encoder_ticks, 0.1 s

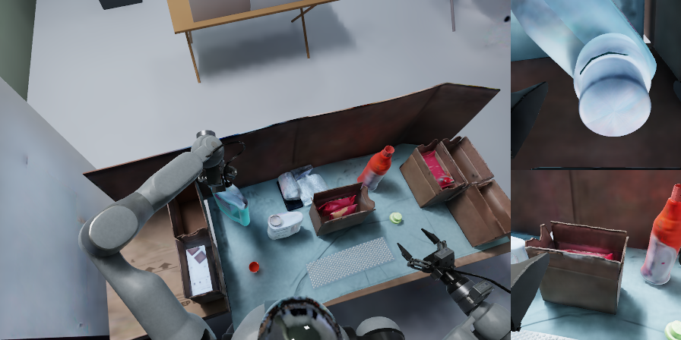R joints -92 72 102 118 24 -30 -81, 301 -436 328, 88 40 -25, 42 -91 1, 98. L joints 118 61 -76 -84 -5 -42 56, 567 192 264, 13 1 -99, -12 99 -1, 97. Camera 57 55 1307, 47 0 -88, -5 -100 -2
1005,2865,3211,3391,2325,1711,1127,98,3389,2739,1188,1098,1986,1572,2688,97

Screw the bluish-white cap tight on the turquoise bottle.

1005,2865,3211,3391,2325,1711,1127,98,3377,2746,1196,1072,1955,1671,2711,98
